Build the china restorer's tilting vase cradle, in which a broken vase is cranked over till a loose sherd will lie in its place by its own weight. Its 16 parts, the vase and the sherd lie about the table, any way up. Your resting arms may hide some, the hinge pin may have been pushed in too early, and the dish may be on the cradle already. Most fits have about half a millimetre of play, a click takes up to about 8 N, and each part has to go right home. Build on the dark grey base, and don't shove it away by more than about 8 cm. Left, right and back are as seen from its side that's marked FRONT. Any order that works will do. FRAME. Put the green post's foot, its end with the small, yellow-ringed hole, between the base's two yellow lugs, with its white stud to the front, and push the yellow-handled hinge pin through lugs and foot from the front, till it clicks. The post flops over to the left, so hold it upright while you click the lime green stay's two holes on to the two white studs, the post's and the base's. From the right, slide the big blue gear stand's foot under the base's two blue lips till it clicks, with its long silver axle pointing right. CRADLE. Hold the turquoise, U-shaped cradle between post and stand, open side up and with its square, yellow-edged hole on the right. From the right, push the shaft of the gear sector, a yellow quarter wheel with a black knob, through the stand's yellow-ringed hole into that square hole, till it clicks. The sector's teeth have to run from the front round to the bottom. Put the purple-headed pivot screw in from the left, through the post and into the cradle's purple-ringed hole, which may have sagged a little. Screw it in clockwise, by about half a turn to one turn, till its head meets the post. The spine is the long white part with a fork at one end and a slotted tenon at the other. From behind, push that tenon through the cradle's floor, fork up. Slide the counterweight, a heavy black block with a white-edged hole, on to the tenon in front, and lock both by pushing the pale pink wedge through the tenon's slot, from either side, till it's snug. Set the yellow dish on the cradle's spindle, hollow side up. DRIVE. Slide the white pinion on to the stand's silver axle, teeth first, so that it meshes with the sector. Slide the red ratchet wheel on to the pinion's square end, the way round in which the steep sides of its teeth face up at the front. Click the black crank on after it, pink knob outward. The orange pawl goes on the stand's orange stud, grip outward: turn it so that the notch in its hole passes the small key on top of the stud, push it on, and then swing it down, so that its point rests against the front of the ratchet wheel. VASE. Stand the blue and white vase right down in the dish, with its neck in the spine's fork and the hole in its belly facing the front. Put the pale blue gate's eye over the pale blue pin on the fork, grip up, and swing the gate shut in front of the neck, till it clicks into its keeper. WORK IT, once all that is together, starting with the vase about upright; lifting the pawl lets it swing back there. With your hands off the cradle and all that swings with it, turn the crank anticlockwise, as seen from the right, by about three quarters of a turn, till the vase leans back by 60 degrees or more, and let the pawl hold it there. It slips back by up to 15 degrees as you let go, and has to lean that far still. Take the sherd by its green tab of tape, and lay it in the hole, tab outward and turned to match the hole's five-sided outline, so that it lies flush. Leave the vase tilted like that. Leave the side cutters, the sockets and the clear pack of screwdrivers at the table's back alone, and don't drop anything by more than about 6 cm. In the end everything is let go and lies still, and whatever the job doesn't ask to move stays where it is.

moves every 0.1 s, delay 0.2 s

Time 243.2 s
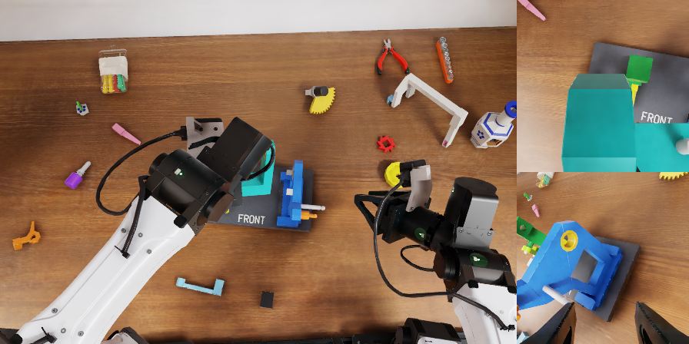C569 R550687310439553559578552534039 L481672312486590542599511510014

L512528485498508495490
L510531483497507495490
L507534482496506495490
L506535483497506495490
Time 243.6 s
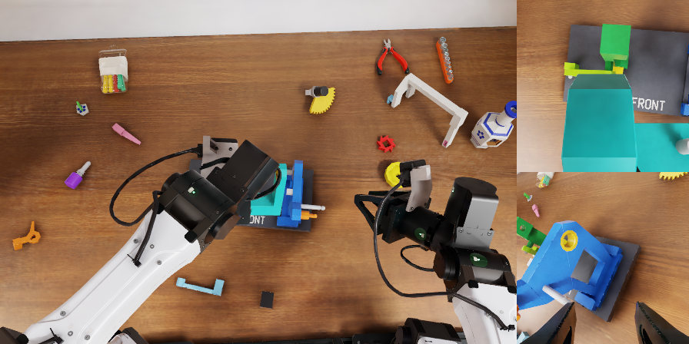C569 R550687310439553559578552534039 L484681308491591539600509501014

L504528485497505496490
L503529484497505496490
L504531484498505495490
L502529484497504496490
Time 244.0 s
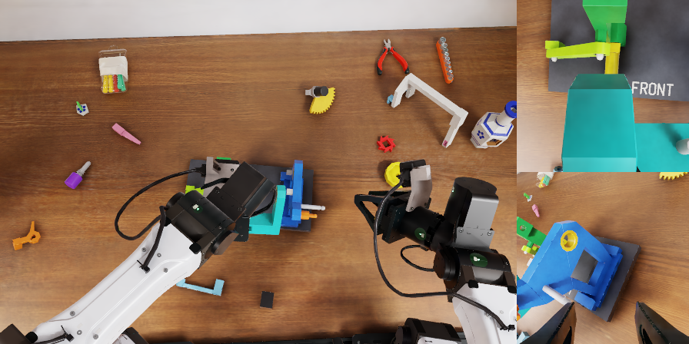C569 R550687310439553559578552534039 L485693304494593536600507497014

L501532485496504496490
L502535490496504494490
L500536490496504495490
L504522502496503496490
